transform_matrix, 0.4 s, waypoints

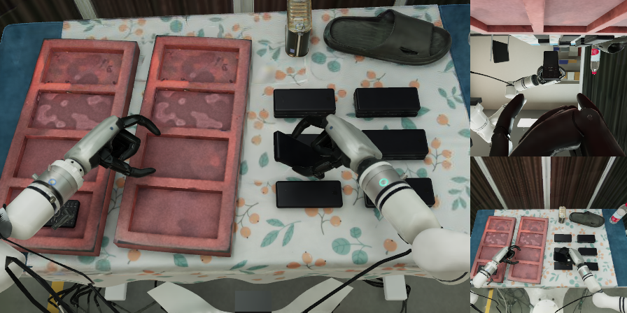R 373 -72 123, 0 98 -22, 100 1 1, 54, tips -36 88 123, -51 132 138, -41 82 79, -53 83 61, -69 81 50. L 371 181 134, -2 -99 -13, 100 -2 1, 67, tips 36 84 124, 57 138 138, 53 77 89, 60 78 64, 75 77 52. Camera 1 -3 890, 43 5 -90, 2 -100 -4
right matrix: -0.007 1.000 -0.004 0.373 0.217 0.005 0.976 -0.072 0.976 0.006 -0.217 0.123; gripper: 0.054; thumb: -0.036 0.088 0.123; index: -0.051 0.132 0.138; middle: -0.041 0.082 0.079; ring: -0.053 0.083 0.061; little: -0.069 0.081 0.050
left matrix: 0.012 1.000 -0.017 0.371 0.133 -0.019 -0.991 0.181 -0.991 0.009 -0.133 0.134; gripper: 0.067; thumb: 0.036 0.084 0.124; index: 0.057 0.138 0.138; middle: 0.053 0.077 0.089; ring: 0.060 0.078 0.064; little: 0.075 0.077 0.052

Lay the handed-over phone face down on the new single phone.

right matrix: -0.007 1.000 0.001 0.350 0.587 0.004 0.810 -0.084 0.810 0.006 -0.587 0.079; gripper: 0.038
left matrix: 0.016 1.000 -0.022 0.335 0.494 -0.027 -0.869 0.294 -0.869 0.003 -0.494 0.106; gripper: 0.075
